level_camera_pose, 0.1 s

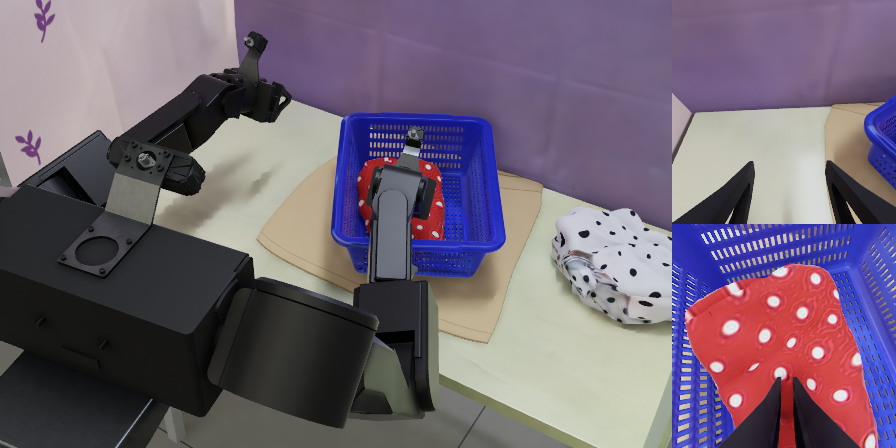R 112 957 1138, 10 72 69, 96 10 -25, 9. L -110 865 1315, 50 46 74, 83 0 -56, 55. Base. Camera 1027, 0 66 75, 100 0 0
R528739535510572569596510475009 L473716579550546574583500444055 B500500500

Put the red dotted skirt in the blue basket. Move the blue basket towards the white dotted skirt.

R528741535510572568596510475000 L473716579550546574583500444056
